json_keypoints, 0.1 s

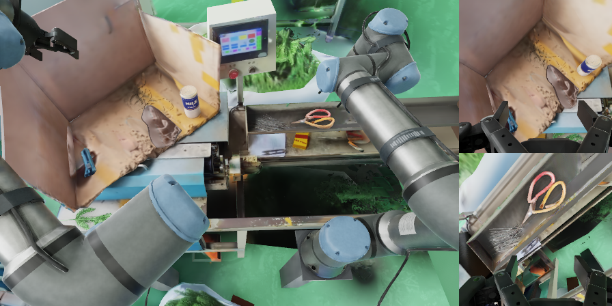R 453 -374 197, 16 12 -98, -66 -73 -20, 72. L 385 391 446, 48 -3 -88, -1 -100 2, 87. Camera -175 -26 860, 53 0 -85, -2 -100 -2
{"right": {"points": [434.1, -388.8, 314.6, 483.6, -340.6, 206.3, 423.0, -407.3, 187.9]}, "left": {"points": [327.5, 394.7, 551.3, 384.8, 338.0, 447.6, 386.2, 444.9, 445.1]}}

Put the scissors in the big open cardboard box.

{"right": {"points": [482.1, -398.0, 253.3, 523.5, -349.6, 143.9, 454.4, -388.4, 130.1]}, "left": {"points": [329.9, 397.5, 590.9, 387.2, 340.5, 487.2, 388.6, 448.1, 484.7]}}
